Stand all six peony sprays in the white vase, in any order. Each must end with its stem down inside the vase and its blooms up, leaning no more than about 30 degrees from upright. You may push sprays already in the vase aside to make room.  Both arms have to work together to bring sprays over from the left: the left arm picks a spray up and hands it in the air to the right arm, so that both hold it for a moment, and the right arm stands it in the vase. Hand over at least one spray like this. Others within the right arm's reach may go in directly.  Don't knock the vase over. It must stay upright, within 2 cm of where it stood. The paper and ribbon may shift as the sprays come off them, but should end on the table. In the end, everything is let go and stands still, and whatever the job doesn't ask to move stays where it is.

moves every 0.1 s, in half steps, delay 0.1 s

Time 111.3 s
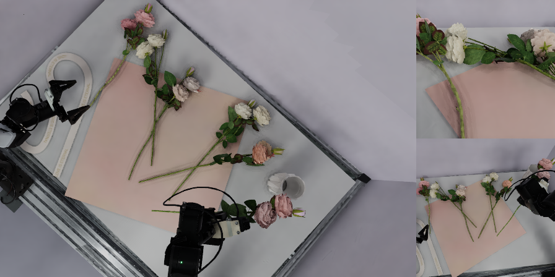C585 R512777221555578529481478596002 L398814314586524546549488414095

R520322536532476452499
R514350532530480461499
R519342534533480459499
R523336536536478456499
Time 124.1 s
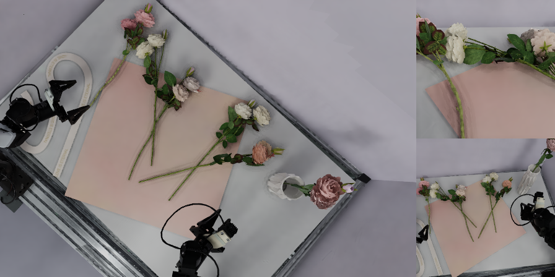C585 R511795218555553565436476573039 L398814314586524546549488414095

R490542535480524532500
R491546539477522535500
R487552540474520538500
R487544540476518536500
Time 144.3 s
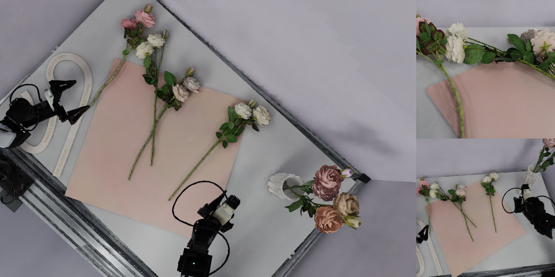C585 R516800234550555568423492563032 L398814314586524546549488414095

R483558554481508518500
R489560554480510520500
R485562575478508521500
R485558560481508518500
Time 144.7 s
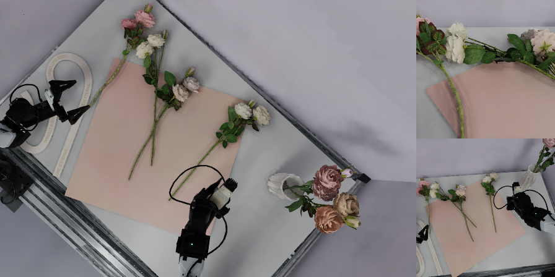C585 R513805243546563562424491565032 L398814314586524546549488414095

R480566554477506519500
R479568555477506522500
R476570573477506525500
R477568556480504522500
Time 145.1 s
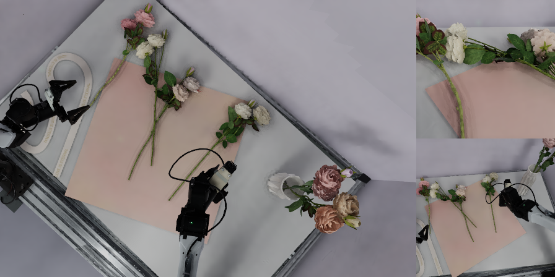C585 R511809254543571556426492567032 L398814314586524546549488414095

R475578548475504524500
R476582546473504523500
R478578561475504524500
R486596554477504519500
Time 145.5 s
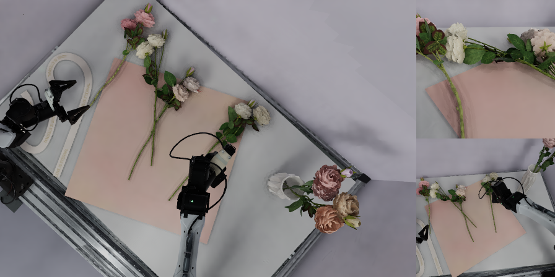C585 R509815265537578551427491568032 L398814314586524546549488414095

R492608533477504517500
R496602520480502514500
R502590514483504511500
R508574512489504509500
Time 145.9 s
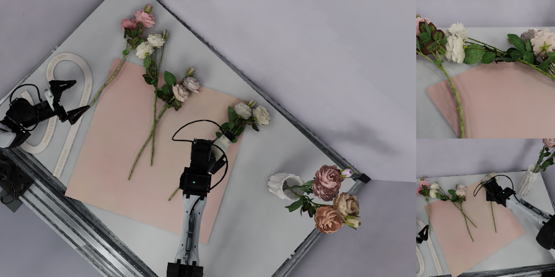C585 R508825272533583545428492568032 L398814314586524546549488414095

R513562512494504508500
R512560508495504507500
R512556508495504507500
R514552507497504505500
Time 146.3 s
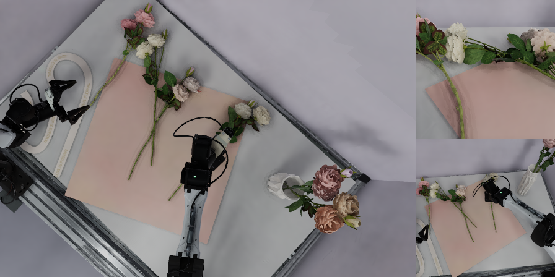C585 R507830274531584544427492568032 L398814314586524546549488414095

R515550505497504505500
R518550503495504504500
R519550507495504504500
R518550506495504504500
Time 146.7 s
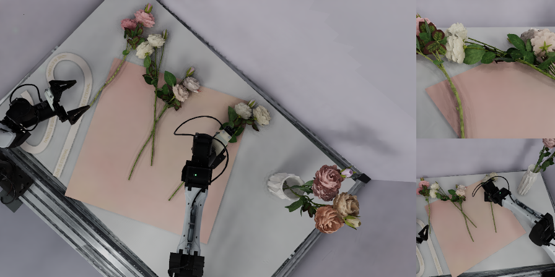C585 R508832276531584544427491568032 L398814314586524546549488414095

R516548500495504504500
R513546491494504505500
R512540492495504504500
R512540492495504504500
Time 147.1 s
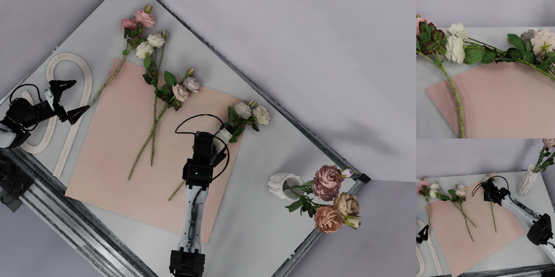C585 R508833277531584544427491568032 L398814314586524546549488414095

R512540492495504504500
R510538494495504504500
R508536494495502504500
R503528497
R498512501
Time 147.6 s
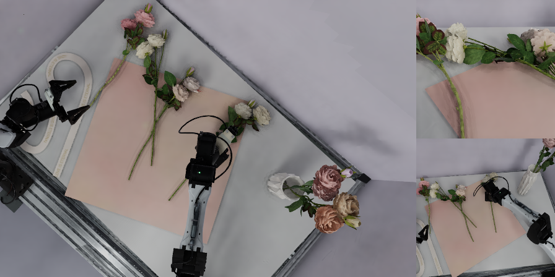C585 R510838276530586541428492569032 L398814314586524546549488414095

R497496505
R497492505
R497492505
R497492505
R497494505
R497494505
R498494504
R498494504
R500494503
R500494503
R501494502
R501494502
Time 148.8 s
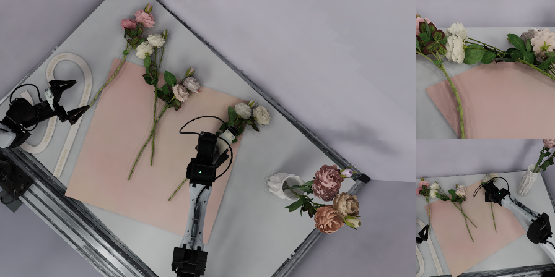C585 R510839276529586541429491569032 L398814314586524546549488414095

R503494500
R501496502
R503496500
R501496502
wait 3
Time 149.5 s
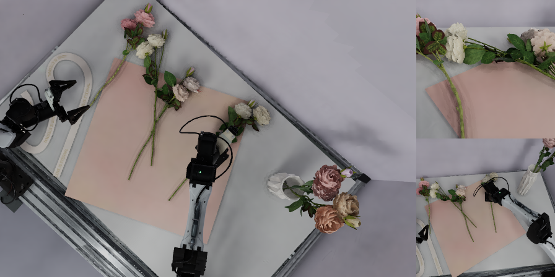C585 R510838276530586542429491569032 L398814314586524546549488414095

R500502497
R500502497
R500502497499502498468 L506500498497498503460
R502500496499502498468 L513502497495494504460
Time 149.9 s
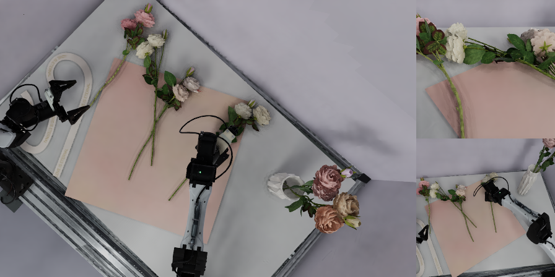C585 R510838276530586542429490569025 L398814314586524545549488414089

R502500496499502498483 L527504495488488508460
R503498497499502498488 L540502495482482510474
R503486495499502498488 L550498500478474514479
R502470493499500498489 L548502504475468516491
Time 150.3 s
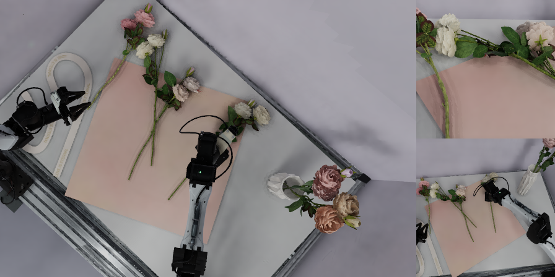C585 R510838276530586542429490570012 L403815311584530545550486415036

R498442488500500497490 L539512506473464518500
R494412484503500495490 L528522508472464519500
R493394482506502495490 L518522509474466519500
R487368479513502491490 L516518510477468517500
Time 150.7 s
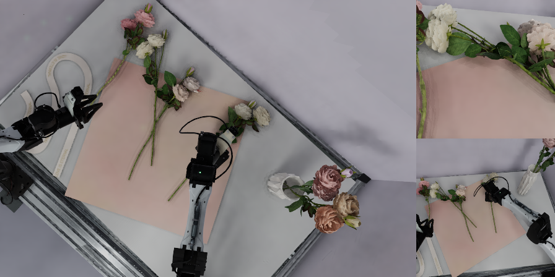C585 R510837275530586540429492570012 L412815309577540549560481422031

R483350483522502486490 L519516507479470515500
R476348484525502484490 L521518506479472515500
R479370500527500485490 L512520505483478514500
R481374506531500484490 L511522504482478516500
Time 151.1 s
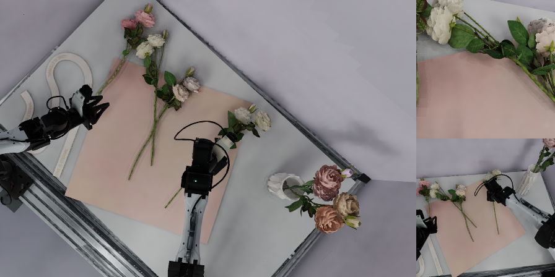C585 R508823270535584543429493570012 L417815308570548553568478430031

R485384497530502483490 L513522502482478516500
R484380485528504481490 L523516499482476516500
R486384493528502484490 L518514500485480513500
R485368497533502483490 L513516500486478514500
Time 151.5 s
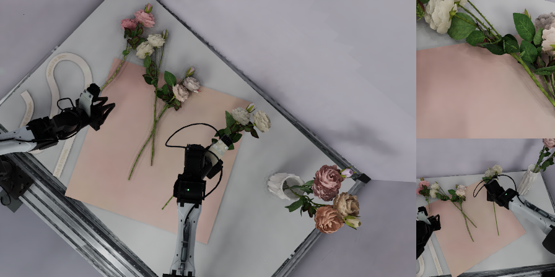C585 R506813269540578549429492570012 L421816307564555554574476437031

R483364496535502483490 L511518501485478516500
R481366484533502480490 L518516500483476517500
R484386487528502484490 L514514498486480514500
R482378489530502483490 L512516498486480514500
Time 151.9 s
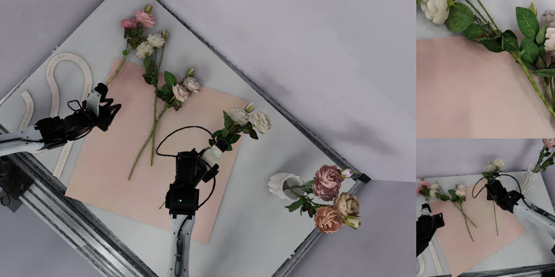C585 R503799267546568557429489570012 L427816306557562554579475444031

R484376487530502483490 L509520498486478517500
R482374479530502480490 L517518499483478517500
R484388482524502482490 L512512498486480514500
R483380480526500481490 L507514496487480516500
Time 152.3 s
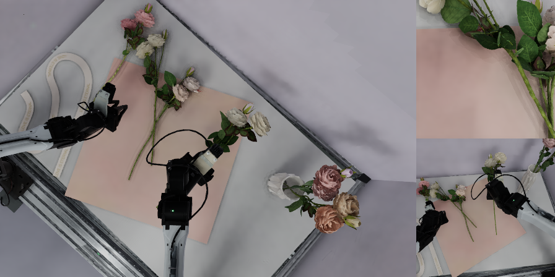C585 R501789266550560562430487570012 L431818305552568553583475450031

R485376479527502479490 L506516495486478517500
R484372475529502478490 L516516494484478519500
R485390476524500482490 L510514497487480516500
R483384477526500481490 L505516496487480519500
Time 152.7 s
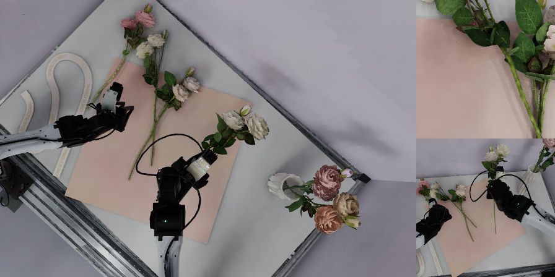C585 R499776265554550567429485569012 L435818304545573551587475458031

R485382473526502481490 L502516496487478519500
R483378470526502478490 L512514495486478520500
R482396473524502482490 L503514495489482518500
R493388470526502481490 L500516494488480520500
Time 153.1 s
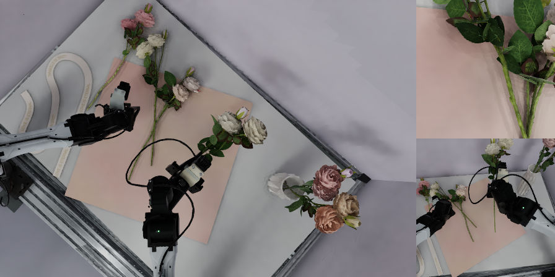C585 R497764263558540571428484568012 L440819303539578548591476465031

R504386468528504481490 L499518493487480522500
R511380464529504478490 L511514491484478521500
R522374461533506477490 L512518487484478521500
R533372459535506476490 L505520485481478524500
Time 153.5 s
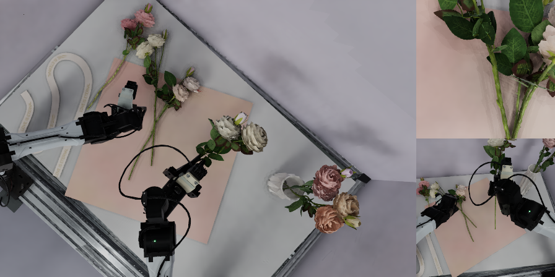C585 R497753260562528573428482567012 L445819302532583546594478474031

R543374458536506477490 L503520485481478524500
R534400466528504481490 L491520487485482523500
R544400465527506482490 L489522483484484524500
R544402462528506481490 L487524482484484524500
